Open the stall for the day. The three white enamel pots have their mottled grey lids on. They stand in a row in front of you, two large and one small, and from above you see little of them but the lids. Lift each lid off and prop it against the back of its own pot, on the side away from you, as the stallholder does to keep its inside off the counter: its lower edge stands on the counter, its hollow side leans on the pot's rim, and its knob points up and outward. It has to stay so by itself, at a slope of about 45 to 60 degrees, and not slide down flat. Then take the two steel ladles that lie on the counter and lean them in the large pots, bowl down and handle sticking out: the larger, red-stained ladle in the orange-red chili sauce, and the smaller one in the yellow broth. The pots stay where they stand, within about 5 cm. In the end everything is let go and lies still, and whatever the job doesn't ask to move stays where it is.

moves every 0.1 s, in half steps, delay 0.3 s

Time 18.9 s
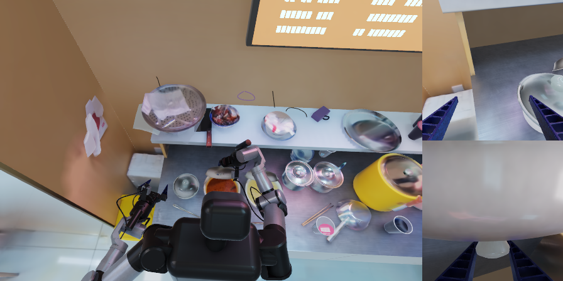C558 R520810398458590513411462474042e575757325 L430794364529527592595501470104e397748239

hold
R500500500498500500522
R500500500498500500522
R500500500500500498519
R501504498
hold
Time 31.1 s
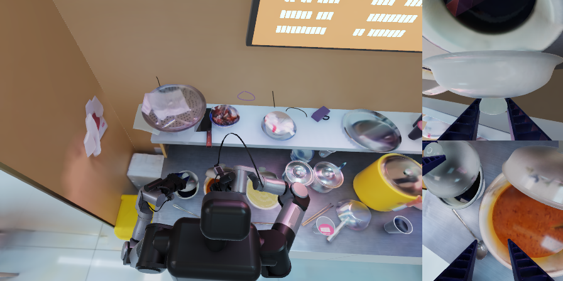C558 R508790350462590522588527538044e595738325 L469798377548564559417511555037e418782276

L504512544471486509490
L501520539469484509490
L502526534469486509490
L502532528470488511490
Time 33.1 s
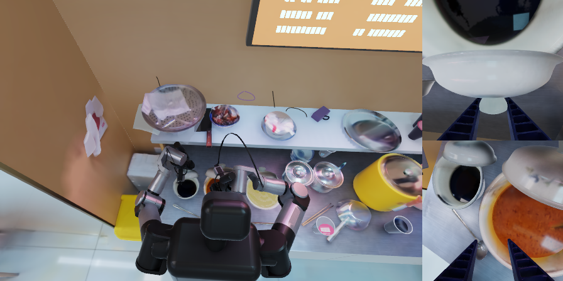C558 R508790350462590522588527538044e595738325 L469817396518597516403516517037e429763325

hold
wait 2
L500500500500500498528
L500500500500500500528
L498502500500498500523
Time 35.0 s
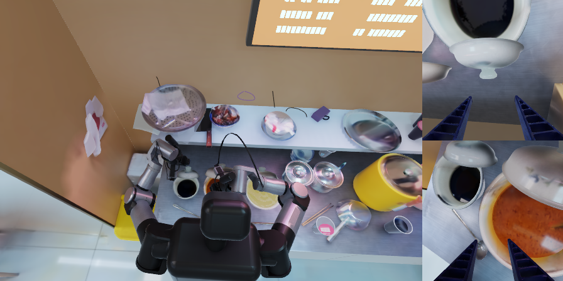C558 R508790350462590522588527538044e595738325 L461796392520597514404517522063e418753326

L436494472e436466462
L436494472500504500500e435456458
L434496470499506502500
L438496471500506502500
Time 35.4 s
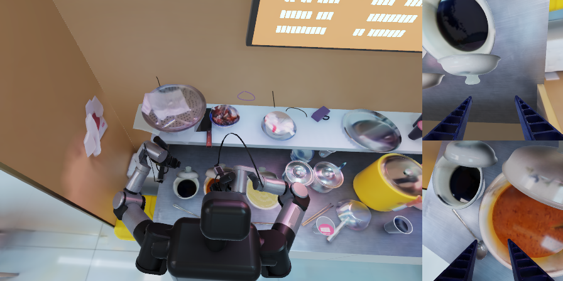C558 R508790350462590522588527538044e595738325 L448793387520597514405516527063e408749320

L436494474500506500500
L438494471e457460457
L436494474500502500500e459454454
L459500483
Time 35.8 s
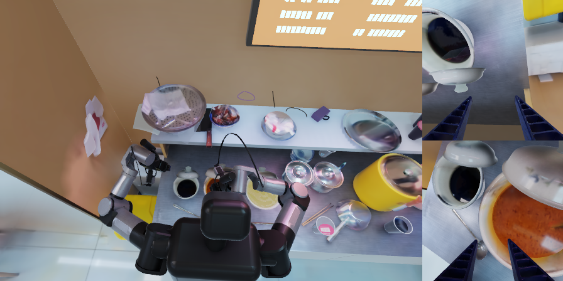C558 R508790350462590522588527538044e595738325 L435792381520597513406516531063e397742312

L470500484500502500500
L465496483500504500500
L461496484
L475498489500502500500e488478482
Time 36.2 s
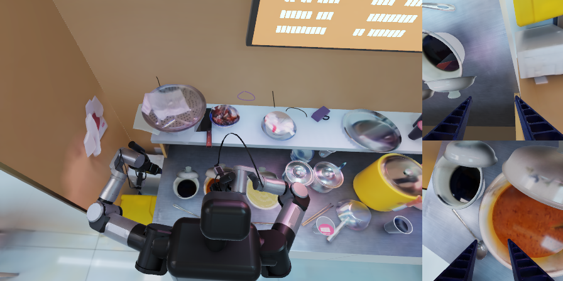C558 R508790350462590522588527538044e595738325 L425791376521597512407516533063e390736305

L480498492e489476486
L479500490
L482502492
L487500495500502500500
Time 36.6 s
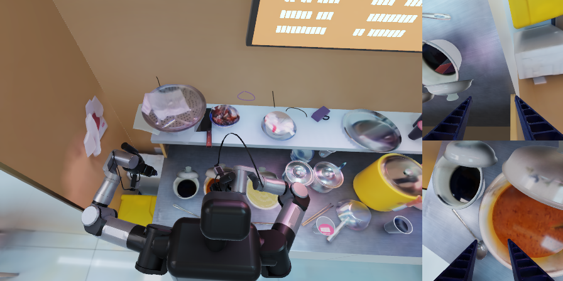C558 R508790350462590522588527538044e595738325 L419790374521597512408516535063e388733301

L487498495
L487498495
L486498493
L488498494
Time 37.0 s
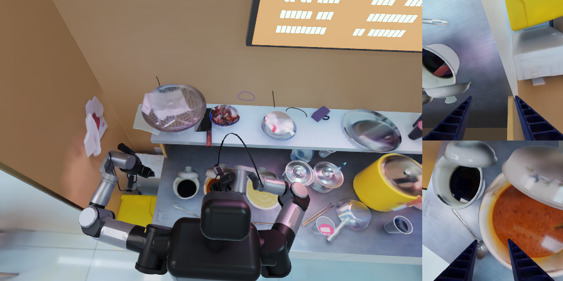C558 R508790350462590522588527538044e595738325 L415790372521597511408516536063e387731299

L493500497
hold
hold
hold
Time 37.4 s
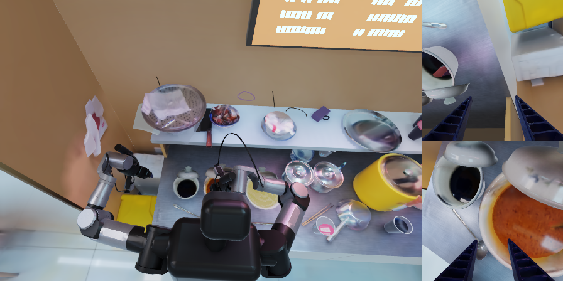C558 R508790350462590522588527538044e595738325 L413790371521597511408516536063e386730297

hold
R479510490505488497494
R459522481510476491494
R446528469510470489494
R448528471510470491500
R449530473510470491495
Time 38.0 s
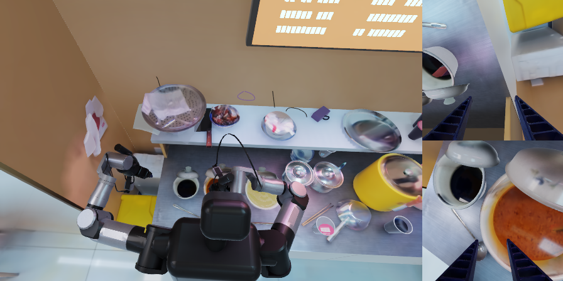C558 R505791349463590523586525544040e592738326 L413790371521597511408516536063e386730297

R449530473510470489500
R449532475510472491500
R451536476510474491500
R451540476508476492500
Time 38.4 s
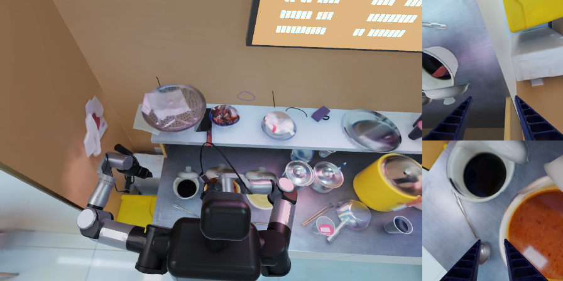C558 R494797344464590522576515564033e581740330 L413790371521597511408516536063e386730297

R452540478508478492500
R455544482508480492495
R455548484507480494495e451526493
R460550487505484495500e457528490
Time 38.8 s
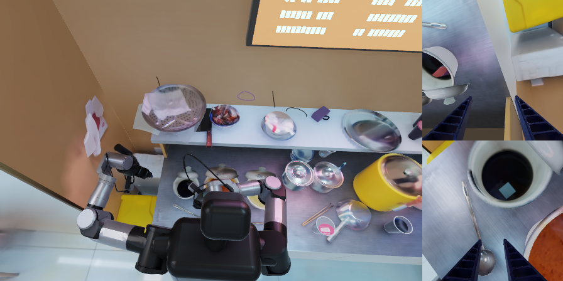C558 R484804339465591522563505578032e570743332 L413790371521597511408516536063e386730297

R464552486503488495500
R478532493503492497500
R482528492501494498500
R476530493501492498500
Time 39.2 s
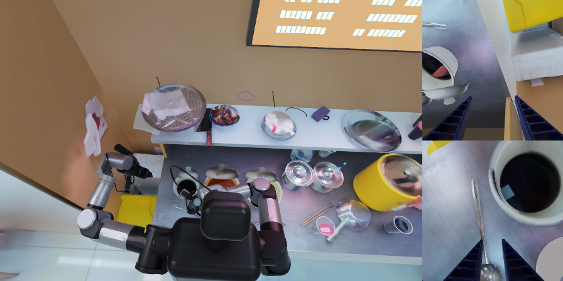C558 R475814336466591522552499585028e560747331 L413790371521597511408516536063e386730297

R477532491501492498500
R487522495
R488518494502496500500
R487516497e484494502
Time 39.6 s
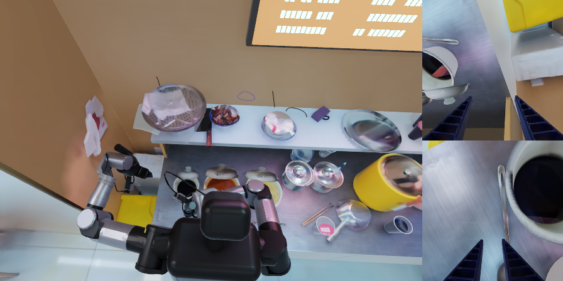C558 R471820335466591522547496588028e555749330 L413790371521597511408516536063e386730297

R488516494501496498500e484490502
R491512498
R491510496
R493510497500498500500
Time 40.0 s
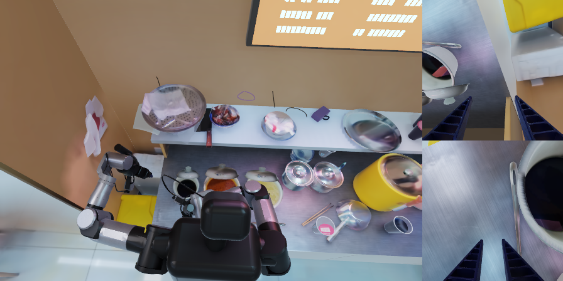C558 R468824334466591522545495589028e552750330 L413790371521597511408516536063e386730297

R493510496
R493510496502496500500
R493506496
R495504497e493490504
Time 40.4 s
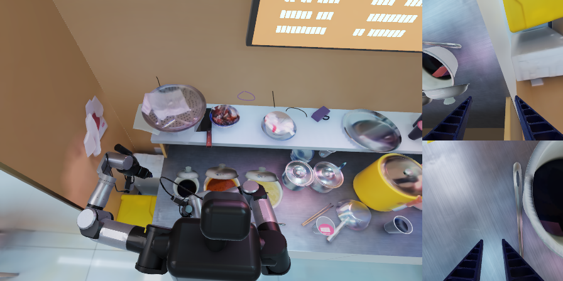C558 R467826334467592522543494590028e550749330 L413790371521597511408516536063e386730297

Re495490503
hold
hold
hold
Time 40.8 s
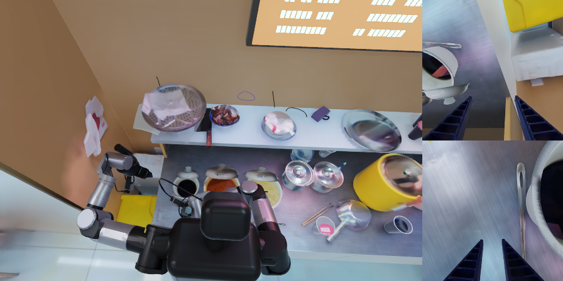C558 R466827333466591523542493591028e549749330 L413790371521597511408516536063e386730297

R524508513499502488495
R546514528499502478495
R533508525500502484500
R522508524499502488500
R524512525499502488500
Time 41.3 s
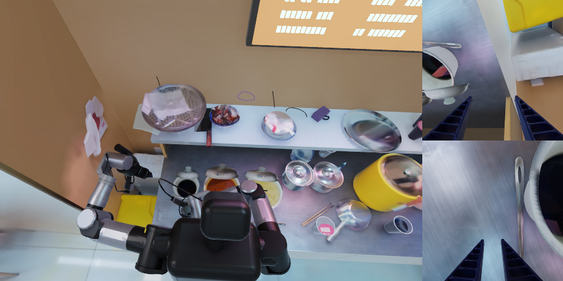C558 R469828335472593522542491591025e548748330 L413790371521597511408516536063e386730297

R526510531501504487500
R517508519500500492500
R509512512501500496495
R506516509500502498495
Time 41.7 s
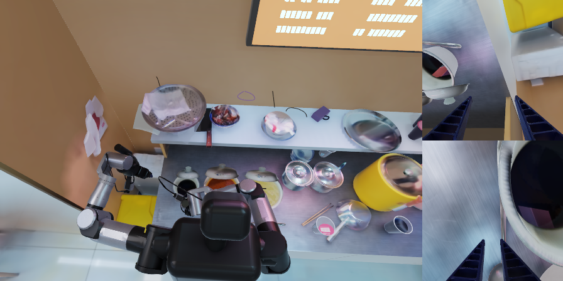C558 R475830340481596522542487590023e547746330 L413790371521597511408516536063e386730297

R504516507
R503512505
R501510506500500498500
R501510506e492494502
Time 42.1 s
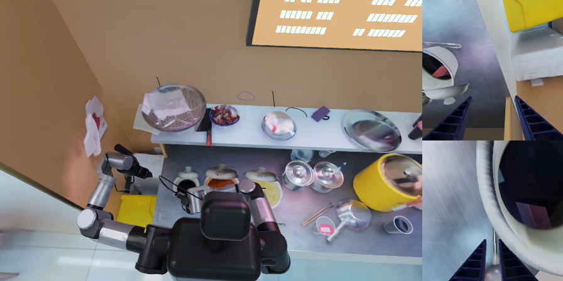C558 R477833343485596522542486590019e546746330 L413790371521597511408516536063e386730297

R500510502
R500510502
R500508500
R500504500500500500481
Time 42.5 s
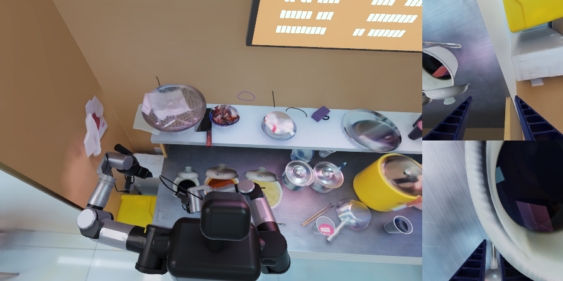C558 R478835344486597522542486590019e546747330 L413790371521597511408516536063e386730297

R498502500500500500481
R498500500500500500492
R498500499500500500492
R500500498500498500492
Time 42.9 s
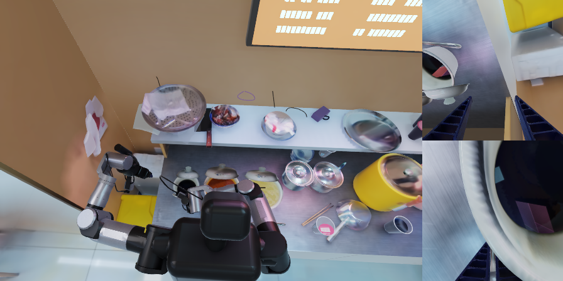C558 R478836344486597522542486590009e546747330 L413790371521597511408516536063e386730297

hold
hold
hold
hold
R496496474
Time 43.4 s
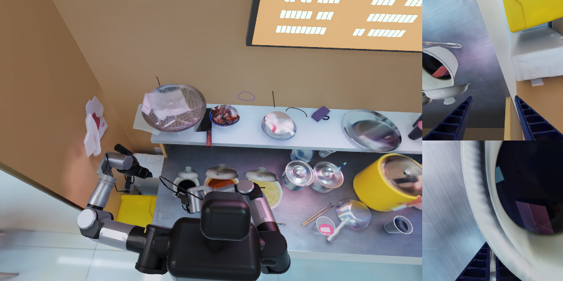C558 R478836344486596522541486590009e545747330 L413790371521597511408516536063e386730297

R492492448
R504494437
R520498438500494500492
R546502452498490500492
R560500466496490501492
R565500471496490501492
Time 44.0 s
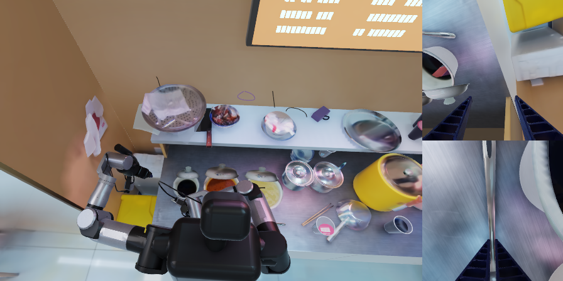C558 R478835334485596522541486590009e546747330 L413790371521597511408516536063e386730297

R560500468496490501492
R562500467498490500492e565510497
R562500467498490500492e568510492
R564500465496490501492
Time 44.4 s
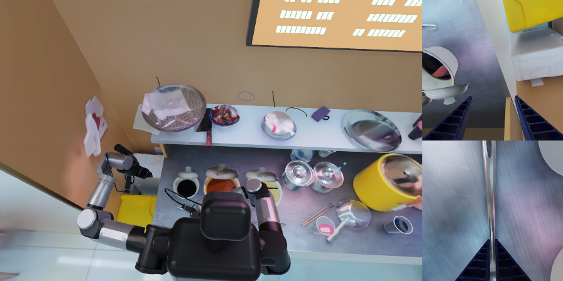C558 R490835326483597518535488593009e557747331 L413790371521597511408516536063e386730297

R563500469496490501492
R559500470496490501492
R557500472496490501492
R533500484498494500514
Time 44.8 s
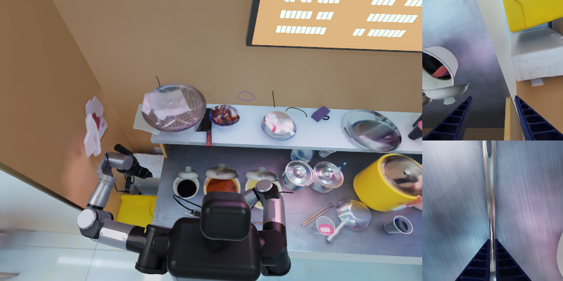C558 R503835320481597515528491596009e570748330 L413790371521597511408516536063e386730297

R509500496500500500514e513506493
R498498500500500502511e505508495
hold
R499498504
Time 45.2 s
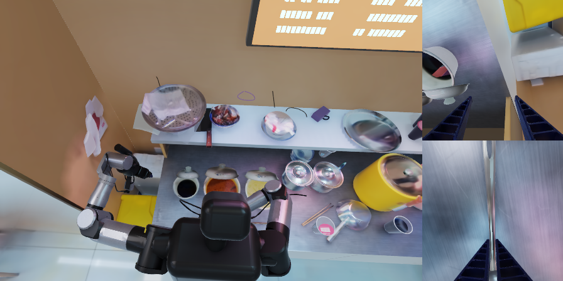C558 R512836315480597512523493597015e579746329 L413790371521597511408516536063e386730297

R499500504
hold
R483484506
R467470510
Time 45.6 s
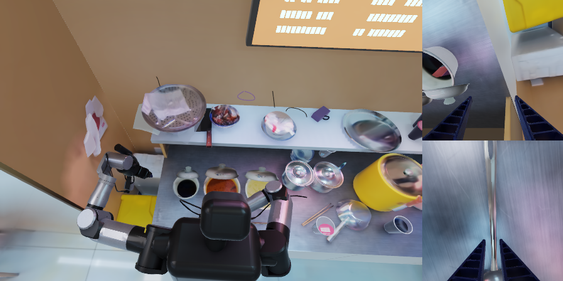C558 R511835315480597512523493597021e579747329 L413790371521597511408516536063e386730297

R449472512500500498500
R445482513499500494500
R442484514499500494500
R446486515497500495500
R467492510e469508499
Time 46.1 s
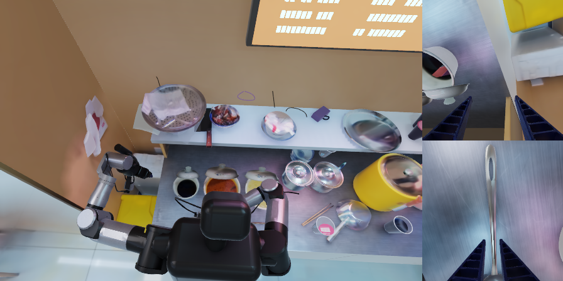C558 R504831316481598511523494597021e573746331 L413790371521597511408516536063e386730297

R474494512499502494500e469508497
R469496507494502491500
R466494512494500493500
R480498511
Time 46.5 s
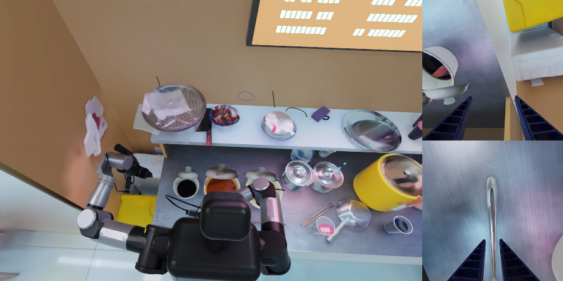C558 R495829318485598509522495597021e562746332 L413790371521597511408516536063e386730297

R483498508497502495506
R485498506496500493506
R485498508497500495500
R489498507
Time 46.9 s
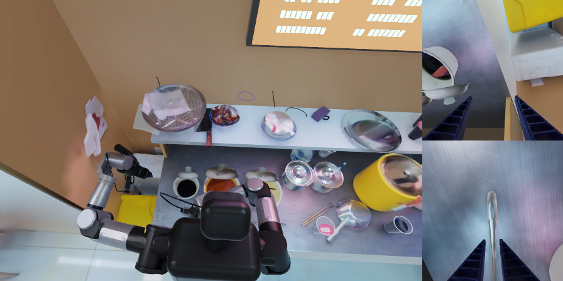C558 R490828319489599505522498597023e555746332 L413790371521597511408516536063e386730297

R489498507497502497500
R491498504
R491498504499500496500
R492500502497500495500e480486501
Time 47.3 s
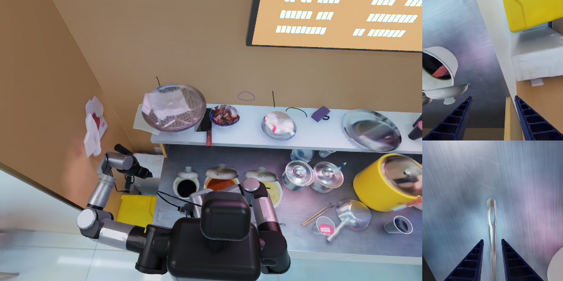C558 R487828321492600502523499597027e550745331 L413790371521597511408516536063e386730297

R494500501e486488501
R499500504
hold
hold
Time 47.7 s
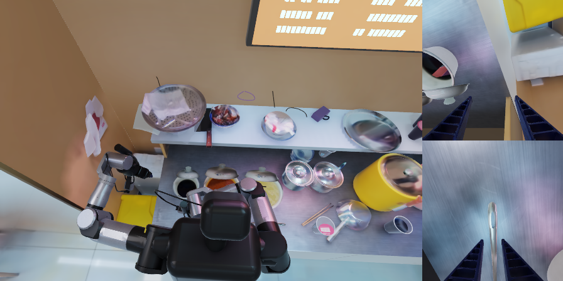C558 R485827321495600500523501597027e547744331 L413790371521597511408516536063e386730297

R500516498
R497528497500498500500
R497528497
R500518498
R500516500
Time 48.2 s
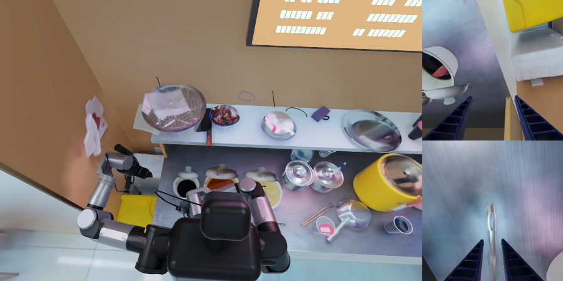C558 R485829321495600501523500597027e546744331 L413790371521597511408516536063e386730297

R500516500
R500514498
R500512498
R500512498
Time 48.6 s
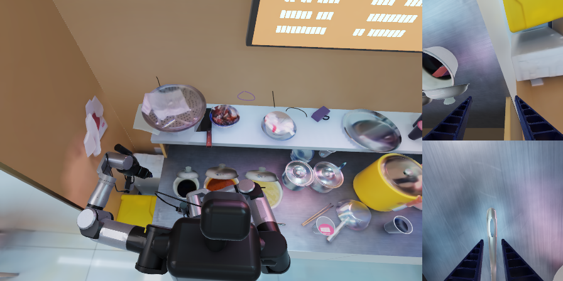C558 R485833321495600501522500597027e546746330 L413790371521597511408516536063e386730297

R500510500
R500508500
R498508500e492496500
R498506499500498498473e492496500
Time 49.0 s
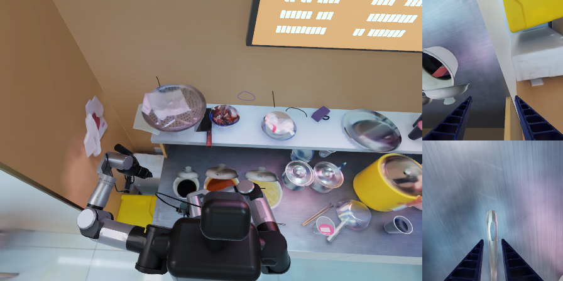C558 R485835321495600501522501597027e545747330 L413790371521597511408516536063e386730297

R500502500501498498473
R501502498500500500486
R501502498500500500486
R501502498500500500486
